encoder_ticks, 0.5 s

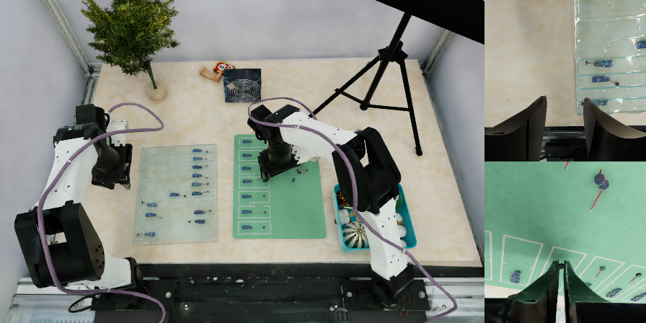R joints 38 124 95 -62 4 107, 316 -31 24, 1 -5 -100, -94 -34 1, 5. L joints 11 82 63 -56 3 10, 258 352 112, 24 -1 -97, -1 -100 1, 40. Camera -155 16 959, 49 2 -87, 0 -100 -2
2479,3460,3128,1346,2094,3271,5,2168,2984,2759,1413,2082,2167,40

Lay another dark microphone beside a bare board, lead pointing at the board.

2480,3463,3107,1365,2093,3272,0,2168,2984,2759,1413,2082,2167,39
